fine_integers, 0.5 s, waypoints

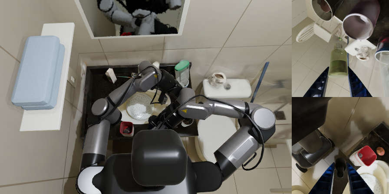R 191 -13 216, -32 55 -77, 69 70 21, 24. L 407 -221 213, -12 -70 -71, 82 33 -47, 35. Camera 40 -3 1106, 37 0 -93, -4 -100 -2
19085,-1272,21628,-8813,-23937,-5824,2376,40734,-22082,21327,13105,23512,-10530,3516

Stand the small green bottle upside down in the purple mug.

19168,-1305,21533,-8840,-23932,-5809,4,39527,-22808,19371,16275,21524,-7879,0
